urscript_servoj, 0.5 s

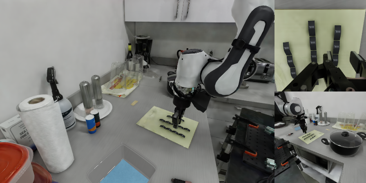R joints 6 19 10 -147 -15 165 25, 418 146 62, 0 1 -100, -8 100 0, 38. Camera 259 645 495, 56 -69 -47, -77 -63 1
servoj([0.1084, 0.3267, 0.1672, -2.5672, -0.2623, 2.8870, 0.4409])
rq_move(144)

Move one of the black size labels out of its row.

servoj([0.1787, 0.4308, 0.0899, -2.5314, -0.3164, 2.9550, 0.4974])
